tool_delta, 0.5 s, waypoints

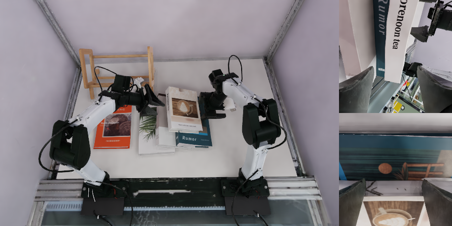R 124 876 485, -21 98 -2, 8 0 -100, 81. L -87 793 461, 80 56 22, 54 -83 14, 62. Camera 965, -4 88 48, 100 4 0

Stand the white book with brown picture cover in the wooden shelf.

R500500500500500500500 L521501534502507509501
